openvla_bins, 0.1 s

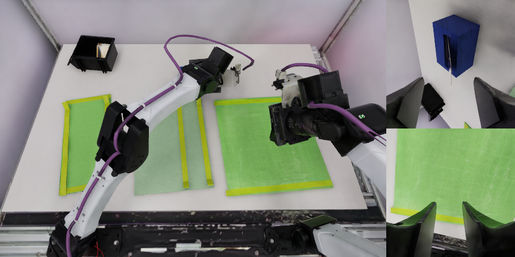R 233 14 600, -15 -5 99, 96 -25 13, 35. L 5 -194 792, -1 -36 93, 8 93 36, 63. Camera 709, 1 -45 -89

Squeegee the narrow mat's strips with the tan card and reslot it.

128 128 128 128 128 128 112 128 126 130 128 128 128 198
